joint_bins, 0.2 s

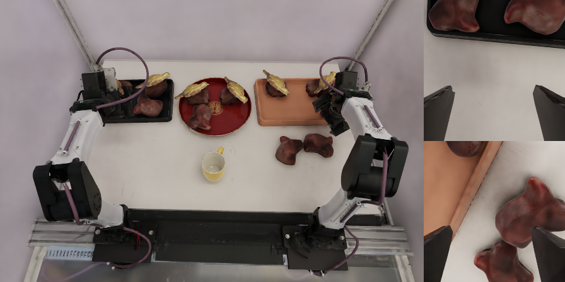R joints -8 97 74 -40 14 50, 388 -378 119, 41 -30 -86, -83 -51 -22, 86. L joints 7 82 64 -26 -2 0, 376 361 168, 68 11 -73, 15 -99 0, 85. Camera -179 12 939, 50 2 -87, 3 -100 -1

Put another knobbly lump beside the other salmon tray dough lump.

134 118 115 123 136 160 255 128 128 128 128 128 128 255
